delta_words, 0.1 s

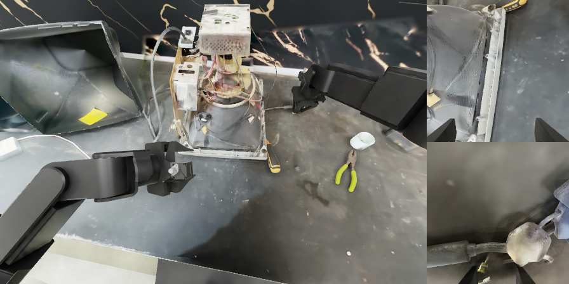R 336 525 451, 2 100 3, 100 -1 -2, 27. L -55 375 158, 67 63 39, 7 47 -88, 55. Base. Camera 540, 0 87 50, 100 0 0

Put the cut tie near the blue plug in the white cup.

R left 8 down 3 tipleft 1 open 1 L right 0 open 1 B500500500
